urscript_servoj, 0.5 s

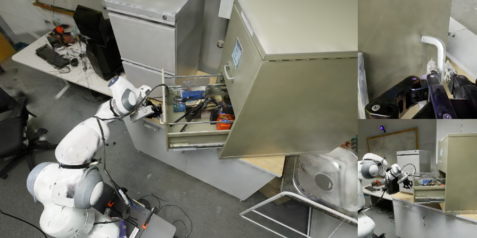R joints 2 0 14 -113 -37 118 -1, 599 50 222, 29 -46 -84, -47 69 -55, 12. Camera 108 -355 1104, 50 28 -82, 50 -87 0
servoj([0.0275, 0.0007, 0.2529, -1.9789, -0.6510, 2.0584, -0.0239])
rq_move(219)

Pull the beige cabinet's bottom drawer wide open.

servoj([0.0965, -0.0617, 0.3230, -2.0209, -0.5580, 1.9861, 0.0603])
rq_move(255)
